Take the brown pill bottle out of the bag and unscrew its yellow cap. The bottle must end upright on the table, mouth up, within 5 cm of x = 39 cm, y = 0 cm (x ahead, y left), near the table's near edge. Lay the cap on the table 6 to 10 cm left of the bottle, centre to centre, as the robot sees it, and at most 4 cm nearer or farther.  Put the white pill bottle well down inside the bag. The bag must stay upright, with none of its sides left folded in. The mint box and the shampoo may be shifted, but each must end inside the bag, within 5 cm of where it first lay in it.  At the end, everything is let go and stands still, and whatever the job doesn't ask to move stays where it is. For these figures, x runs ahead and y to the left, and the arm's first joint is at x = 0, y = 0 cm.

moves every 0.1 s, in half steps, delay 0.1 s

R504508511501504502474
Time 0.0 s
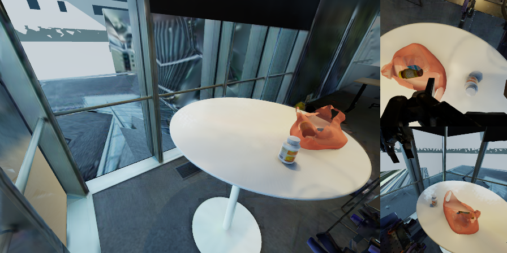C529 R632502336514598517433522429088e685451223

R507516523499508503474
R512534546499516504478
R519548567500522506488
R521550573500522506500
R524554578498524507500
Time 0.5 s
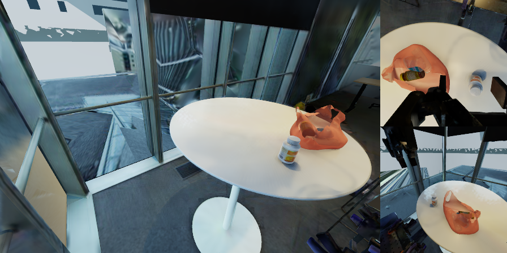C529 R634508342512598516428520434061e683449226

R526554582500526506500
R525554587500528506500
R525556588500528506500
R525556588500528506500
R525556588500528506500
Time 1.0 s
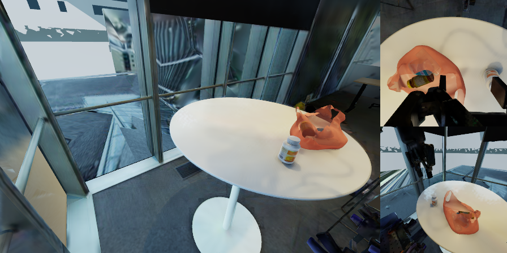C529 R638520356510599512417515447061e677444237

R526552590500528506500
R525550593499528509500
R523548595499530509500
R522548596499530509500
R518550597497530509500
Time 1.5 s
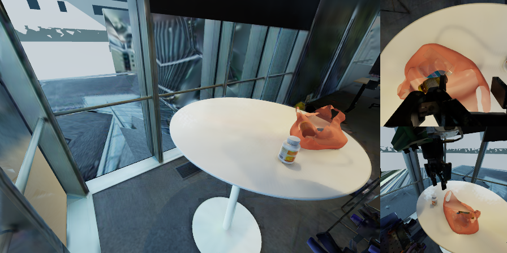C529 R644531370507599510409511461061e671440250

R517550595497530509500
R518552597497530511500
R518552599499530511500
R518550597499528509500
R513534576498522507500
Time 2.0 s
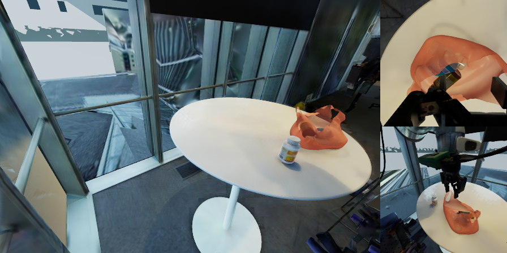C529 R647540383504600508403506475061e666439264

R511530570500520506500
R508524565500518506500
R508522560500518506500
R509520556500516506500
R510516551502514506500
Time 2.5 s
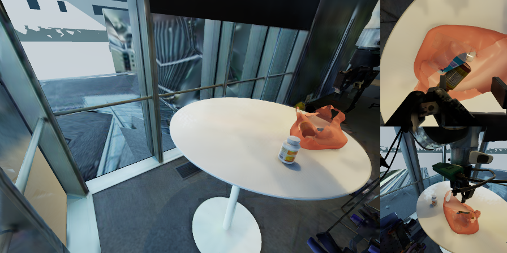C529 R649547393502600506401503485061e662440276

R507512544501512504500
R506508538501512504500
R502506535501510504500
R502504535501510504500
R504506534501510504500
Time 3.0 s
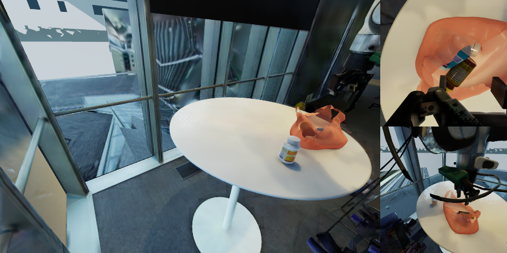C529 R650550396501600506401502489061e661441280

R506506534501510504500
R505502528501508504500
R503500524501506504500
R500496521503504503500
R499494517
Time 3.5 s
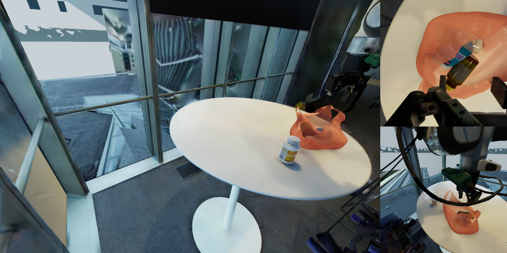C529 R651551398501600506400501491061e660442283

R501494516
R500494515
R500494513
R501498510
R500500506
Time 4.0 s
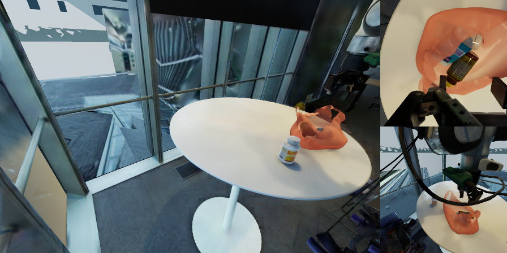C529 R651550400500600507400500492061e660442284

hold
hold
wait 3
R499510498
R500522500498500501500
R500552500496502499500
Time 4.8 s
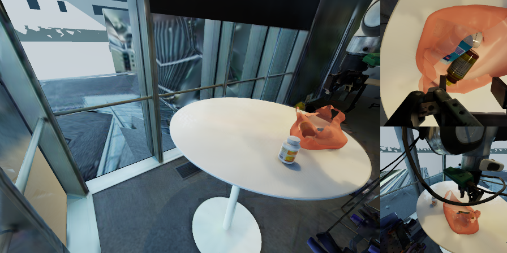C529 R651551401500600507400500493061e660443285

R500578500494504500500
R500570500496504499500
R502580499494504500500
R502584499494504500500
R501576497494504500500
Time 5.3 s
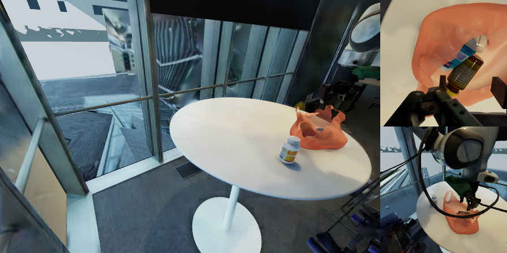C529 R651564401500600503400500496061e657445292

R501582504492506500500
R499586509490510503500
R499572525487518506500
R500558540483526507500
R500538552480532510500
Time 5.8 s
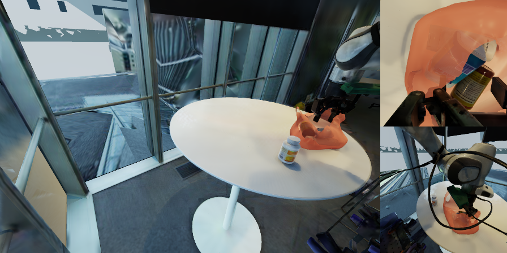C529 R651578403497600498400497504061e655451302

R497526558475538514500
R496520556472538519500
R496520556474538523500
R497524551474536525500
R497528545475534529500
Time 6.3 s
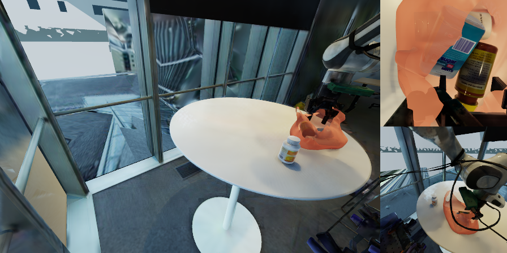C529 R652582413483598487405488528061e655460315

R492530536479528526500
R489532526482522522500
R483532514485514513500
R478528503490508507500
R476520497493504504500
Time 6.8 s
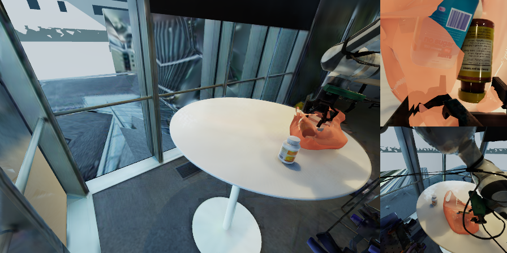C529 R653590418470594483411479541061e659469324

R477514493494502502500
R481510493
R486512494
R486512494
R488512495
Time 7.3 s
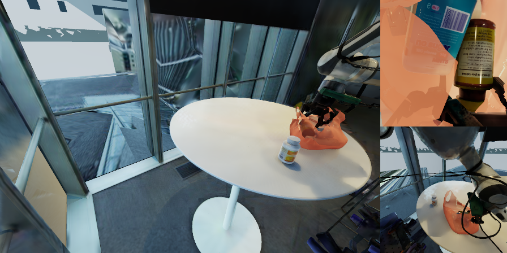C529 R650593417469593481411479542061e659471326

R488512495
R489508497
R491504497
R491500497
R491500497
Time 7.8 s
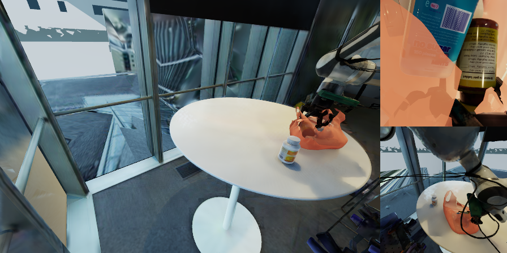C529 R650594416469593481412479542061e658472326

R491498497
R491498497
R493498498
R497498497
hold
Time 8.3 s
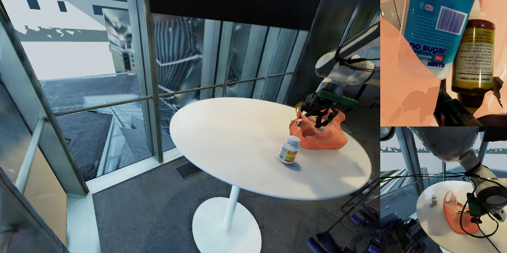C529 R649594417469593481412479543061e658472326

hold
hold
hold
hold
hold
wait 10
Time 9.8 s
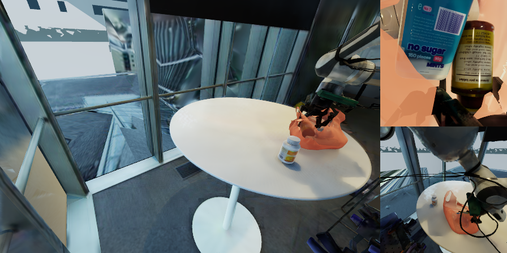C529 R649594416469593481412479543061e658471326

hold
hold
hold
hold
R500502500500500500460
R500500500500500500460
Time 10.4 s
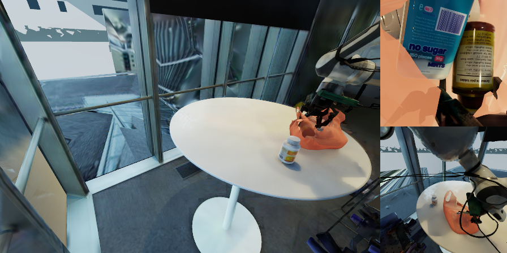C529 R649594416469593481412480543058e658471326

R498500501500500500460
R498500501500500500460
R498500501500500500460
R498500501500500500460
R498494501
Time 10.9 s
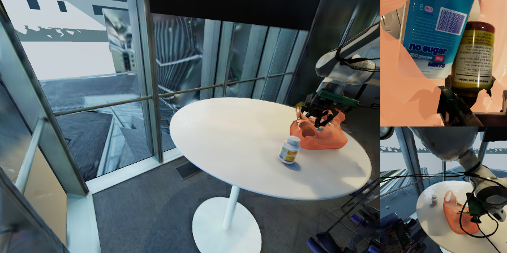C529 R649594416469593481412480543050e658470325

R498488501
R497468499499500496490
R497450497500500492490
R491428490502502487490
R485414479505502482490
R481400466513504475490
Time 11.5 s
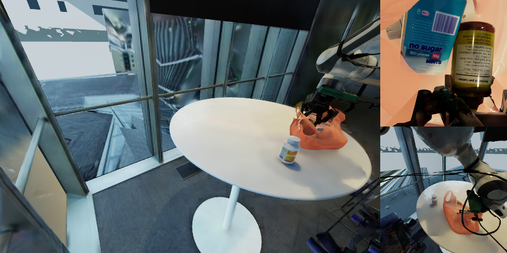C529 R648587417474595482411484543050e657466321

R483392457520504471490
R483386451528506468490
R485380444534506467490
R488378443536506468490
R490376440539504469490
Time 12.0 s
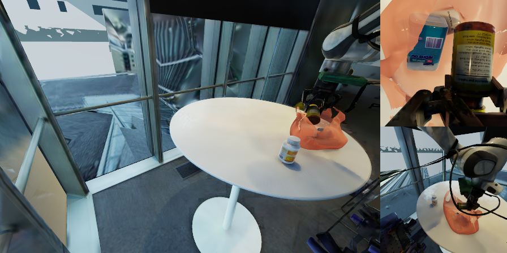C529 R645567413496600500410496542050e654452303

R488386435540506473490
R486396429542506474490
R481420418541508477490
R474438410541510477490
R479462425529508487490
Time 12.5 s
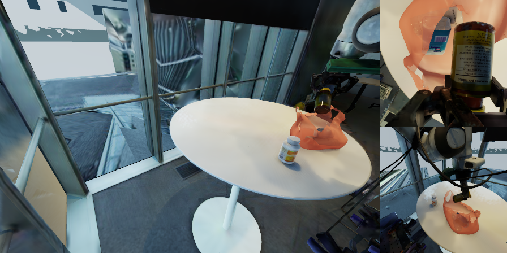C529 R642549402517595526411504545050e659441280

R477468426529510487490
R477466427531510484490
R485470444527510487490
R478466436529510487490
R481462433532512482490
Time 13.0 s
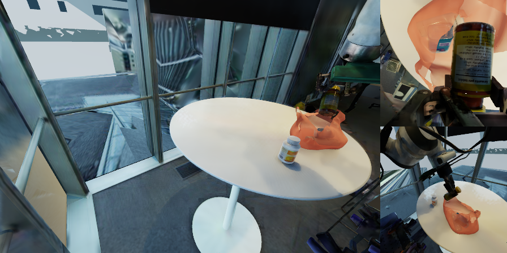C529 R635544389527586543413503549050e664439265

R491466444526512483490
R491472436528512481490
R491480432529514480490
R495484443526512482490
R489496438528512481490
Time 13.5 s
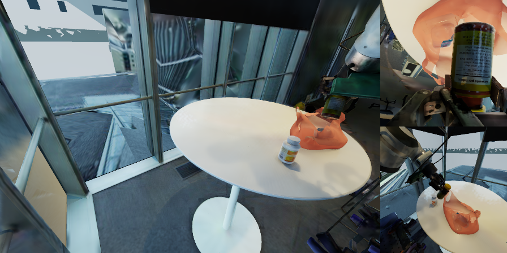C529 R629542376538573556416503553050e666439256

R486504435529514480490
R485508438529514480490
R479514433529512480490
R475514432531512478490
R475516439529512478490
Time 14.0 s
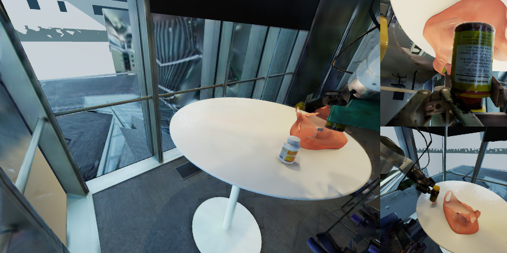C529 R626546362549558566419502558050e663439253

R471522440529512478490
R466528439529512478490
R466528446528512481490
R467546454524512482490
R467562460520512483490
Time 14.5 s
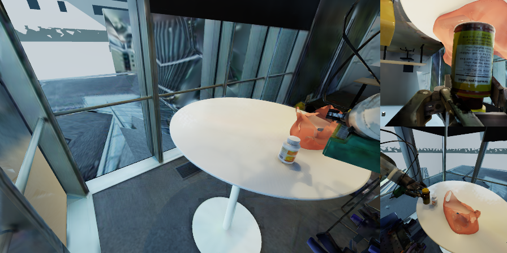C529 R622551349557539572422499562050e654439258

R470554478513510488490
R473568494508508491490
R476576505504508492490
R482574510502508493490
R485572511500508494490
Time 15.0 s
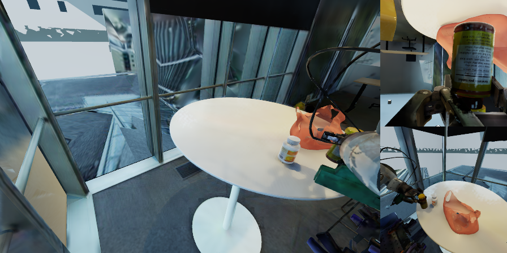C529 R620563344559532574422498563050e642442270

R485566513500508494490
R488554514501508496490
R488544516501508496490
R490532516503508495490
R490524516502506493490
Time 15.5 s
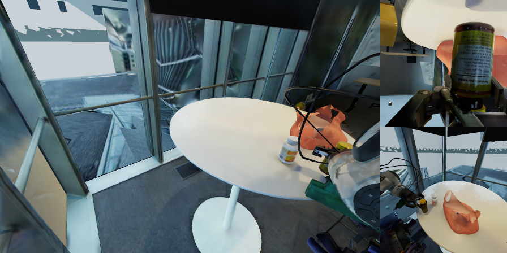C529 R619574344560533573423499564050e634446280

R492520515502506493490
R492520515502506493490
R494520514503506495490
R492516513503506495490
R488516510503506497490
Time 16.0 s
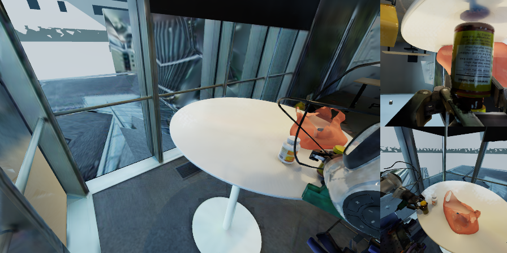C529 R619577345560532573423500564050e630448282

R490516507501506497490
R492512507501508497490
R495508506499510498490
R495506506500510500490
R497506505500510500490
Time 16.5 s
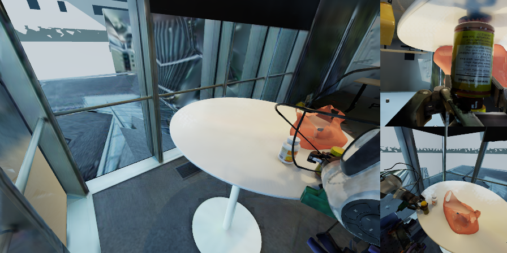C529 R618578345559531575422500562050e627449279

R497506505500510500490
R497506505499508498490
R495506504
R496504501
hold
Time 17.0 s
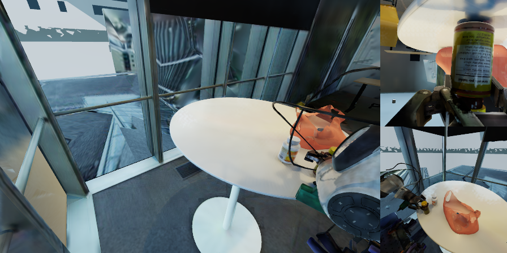C529 R618579346562531572425499566049e625450279

hold
R503494501
R503494501
R502494499499500498529
R502494499500500500529
